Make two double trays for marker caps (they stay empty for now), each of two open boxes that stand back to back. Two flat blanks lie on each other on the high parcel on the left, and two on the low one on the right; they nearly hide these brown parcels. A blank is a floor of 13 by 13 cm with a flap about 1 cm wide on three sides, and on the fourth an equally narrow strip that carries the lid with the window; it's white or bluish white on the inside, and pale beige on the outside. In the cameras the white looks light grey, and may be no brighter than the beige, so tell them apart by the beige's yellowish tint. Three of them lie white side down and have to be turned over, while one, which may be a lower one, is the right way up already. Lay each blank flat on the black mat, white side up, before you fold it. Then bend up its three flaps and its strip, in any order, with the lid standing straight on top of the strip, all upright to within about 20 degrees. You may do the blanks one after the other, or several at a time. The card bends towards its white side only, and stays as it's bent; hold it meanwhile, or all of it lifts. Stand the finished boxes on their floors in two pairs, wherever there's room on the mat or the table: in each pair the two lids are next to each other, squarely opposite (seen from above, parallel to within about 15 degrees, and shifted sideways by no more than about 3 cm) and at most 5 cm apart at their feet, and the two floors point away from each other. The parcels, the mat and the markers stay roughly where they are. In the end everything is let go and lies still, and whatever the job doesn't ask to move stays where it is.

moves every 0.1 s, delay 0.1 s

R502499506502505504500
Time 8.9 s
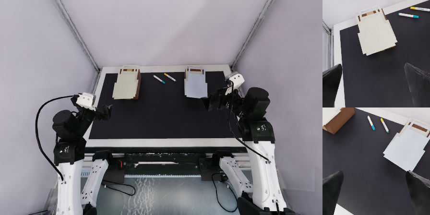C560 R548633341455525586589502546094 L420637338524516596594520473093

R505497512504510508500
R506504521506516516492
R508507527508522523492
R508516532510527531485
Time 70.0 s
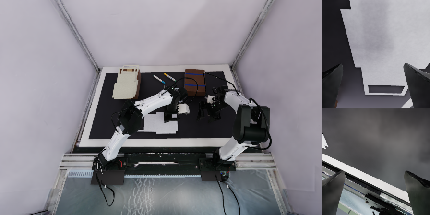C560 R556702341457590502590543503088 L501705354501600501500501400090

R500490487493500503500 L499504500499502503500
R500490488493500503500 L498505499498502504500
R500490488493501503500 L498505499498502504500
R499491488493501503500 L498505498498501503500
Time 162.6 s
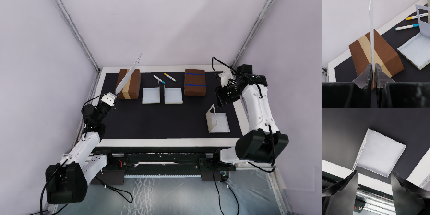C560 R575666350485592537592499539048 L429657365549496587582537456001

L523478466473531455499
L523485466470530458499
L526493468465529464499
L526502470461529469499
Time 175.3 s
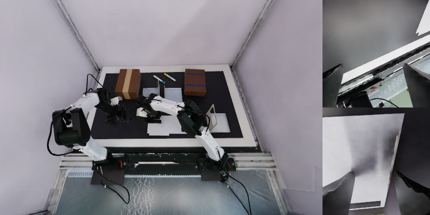C560 R488714347503599511504489599059 L427701339548588496588452495088

R507531491497502497500
R507531491497502497500
R507531491497502497500
R507531491497502497500
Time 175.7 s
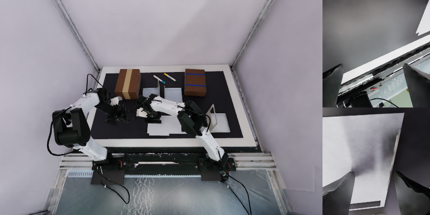C560 R488714347503599512504488599059 L427701339548588496588452495088

R507531491497502497500
R507531491496502496500
R508514492493501497509
R508497494490500498509
R509493494488500497507
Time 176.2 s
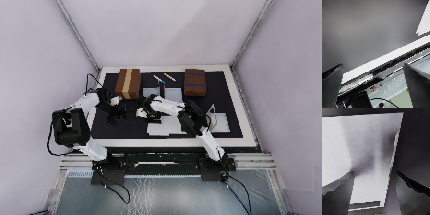C560 R488714347503599513504487599063 L427701339548588496588452495088

R508489492487500497500
R508481495489500498512
R506475497491500499512
R503481498494500501500
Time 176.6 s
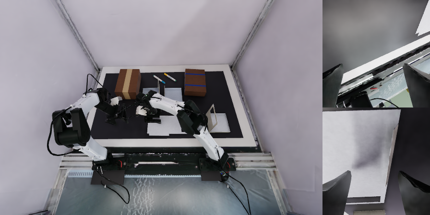C560 R488710347503600505504495600074 L427701339548588496588452495088

R502490498497500501496
R503498493497500500482
R502498490498500500482
R501500488498500501477
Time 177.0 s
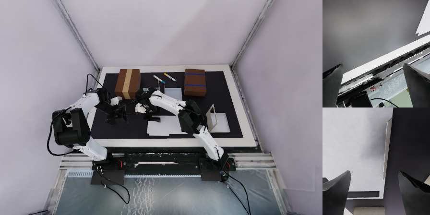C560 R487706348502600504505496600066 L427701339548588496588452495088

R502502487498500501486
R501506487499500502487
R496507490500500504495
R495507494501500505500
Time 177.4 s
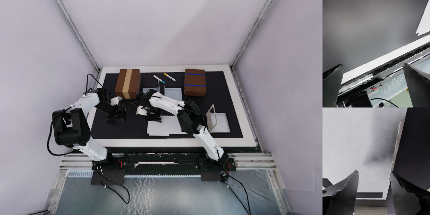C560 R489711345506600500504499600046 L427701339548588496588452495088

R494504497502501505500
R495502498502501505500
R496499498502501504500
R496502497502501503500
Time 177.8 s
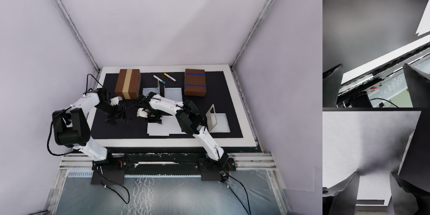C560 R489714345506600500504499600044 L427701339548588496588452495088

R496506497502501503500
R497508497503501503500
R497510496502501503500
R498513495
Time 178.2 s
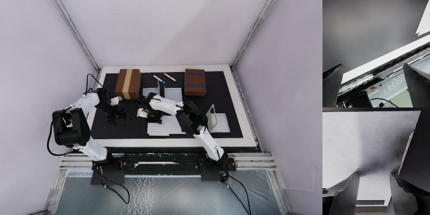C560 R489715345505600502504498600044 L427701339548588496588452495088

R498516494500501501500
R499518493
R499520492
R499520492
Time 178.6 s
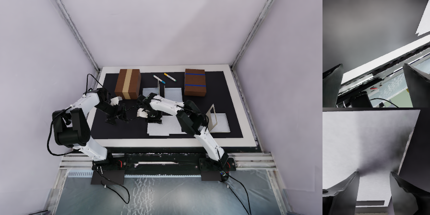C560 R489715345504600503504496600044 L427701339548588496588452495088

R499520492
R499520492
R499520492
R499520492
R499520492
R499520492
R499520492
R499522494499501499505
R500525496500501499505
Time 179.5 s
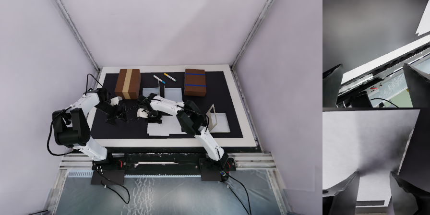C560 R489714345504600504504495600044 L427701339548588496588452495088

R500527498
R500528497
R500528496
R499528495
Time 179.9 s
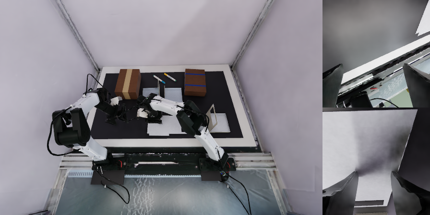C560 R489714345505600505504494600048 L427701339548588496588452495088

R499528495
R499528495
R499528495
R499528495
R499528495
R499528495
R499528495
R499528495
R500528493498501499496
R500528491
R500528494498501499504
R500528498498501500506
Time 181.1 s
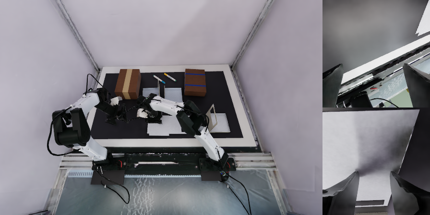C560 R489714345505600506504494600045 L427701339548588496588452495088

R500528498498501500506
R500528497497501500500
R500528496497501500500
R500528496497501500500
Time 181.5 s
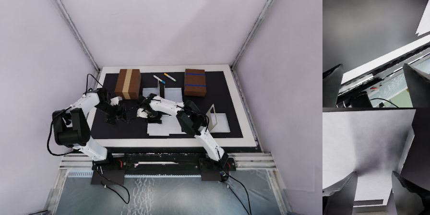C560 R489714345505600507504493600050 L427701339548588496588452495088

R500528496497501500500
R500528496497501500500
R500528496497501500500
R500528496497501500500
R500528496497501500500
R500528496497501500500
R501513497498500499488
R503498498499500498488
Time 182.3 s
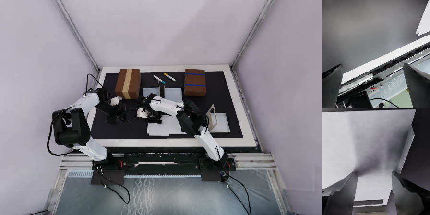C560 R489714345505600507504493600049 L427701339548588496588452495088

R503494497499500498490
R504489499
R503480499
R503472498
